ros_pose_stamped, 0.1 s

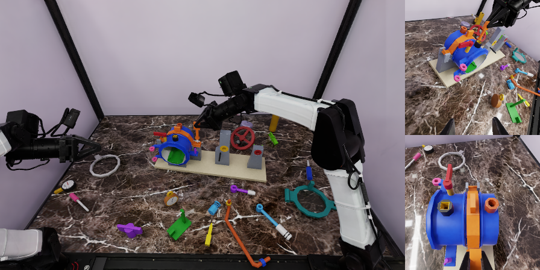R 409 14 194, 14 81 -57, 99 -16 0, 9. L 263 321 220, 43 -83 -37, -72 -56 42, 38. Camera -173 -25 634, 76 3 -65, 2 -100 -2
right_pose: {position: {x: 0.4091, y: 0.0138, z: 0.1944}, orientation: {x: -0.676, y: -0.574, z: -0.353, w: 0.298}}
right_gripper: {position: 0.0094}
left_pose: {position: {x: 0.2632, y: 0.3209, z: 0.2198}, orientation: {x: 0.787, y: -0.255, z: 0.399, w: 0.395}}
left_gripper: {position: 0.0382}

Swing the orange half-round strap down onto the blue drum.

right_pose: {position: {x: 0.4071, y: 0.0140, z: 0.1933}, orientation: {x: -0.677, y: -0.574, z: -0.353, w: 0.296}}
right_gripper: {position: 0.0000}
left_pose: {position: {x: 0.2630, y: 0.3208, z: 0.2196}, orientation: {x: 0.788, y: -0.255, z: 0.399, w: 0.394}}
left_gripper: {position: 0.0383}
